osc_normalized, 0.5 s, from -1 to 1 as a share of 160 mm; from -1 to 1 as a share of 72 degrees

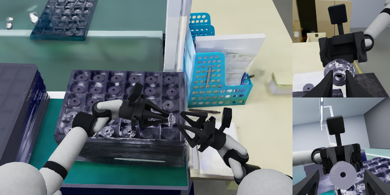R 431 -97 266, 27 88 40, 96 -20 -21, 54. L 442 -43 263, -19 -98 -2, -98 19 4, 15. Camera -46 -13 949, 63 3 -77, 4 -100 -1

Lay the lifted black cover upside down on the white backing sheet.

[0.008, 0.001, 0.019, 0.003, -0.001, 0.003, -0.22, -0.005, -0.001, 0.001, -0.004, 0.000, -0.002, 0.79]
